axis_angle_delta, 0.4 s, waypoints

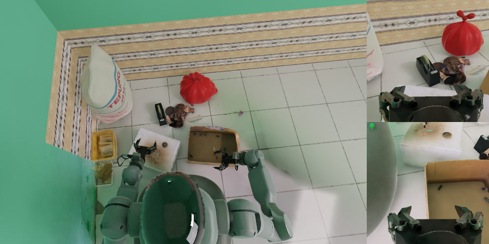R 309 -197 159, 8 66 -74, 99 -11 1, 89. L 418 217 239, 80 -13 -58, -15 -99 1, 97. Camera 53 -24 1584, 34 2 -94, 1 -100 -1

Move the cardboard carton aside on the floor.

right position: -1.0 1.0 -4.6; rotation: -0.17 0.31 0.93 3.3; gripper: 8.8
